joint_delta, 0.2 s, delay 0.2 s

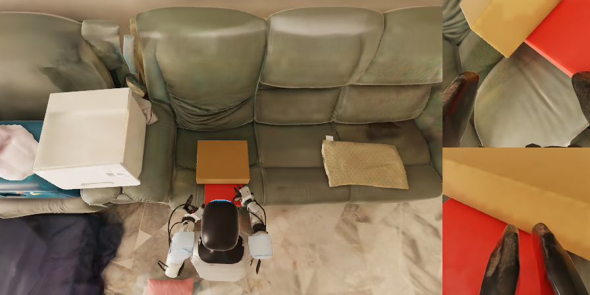R joints -14 -9 6 22 3 -6 25, 257 -83 577, 73 50 -46, 51 -85 -11, 13. L joints 12 17 -10 5 33 -13 6, 178 131 574, 85 -20 -49, -47 -69 -55, 81. Camera 69 10 1797, 33 0 -95, 3 -100 1

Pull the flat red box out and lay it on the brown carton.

R424538520613473467480492 L506509428516711543582495
